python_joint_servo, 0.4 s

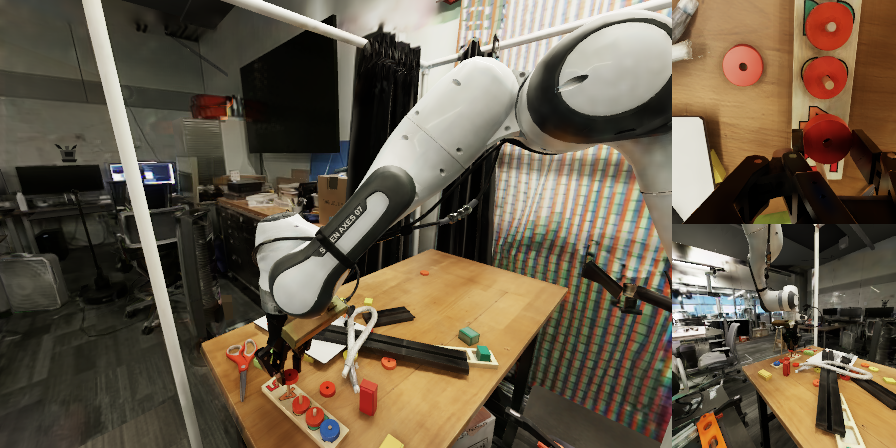R joints 11 26 13 -115 -9 139 22, 557 241 71, -1 -1 -100, -13 99 -1, 36. Camera 128 479 525, 73 -64 -26, -66 -75 -1
arm.servo_j([0.197, 0.449, 0.222, -2.001, -0.163, 2.431, 0.388])
arm.gripper.move(0.036)

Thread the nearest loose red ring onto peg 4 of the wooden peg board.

arm.servo_j([0.199, 0.463, 0.219, -2.002, -0.168, 2.459, 0.392])
arm.gripper.move(0.000)
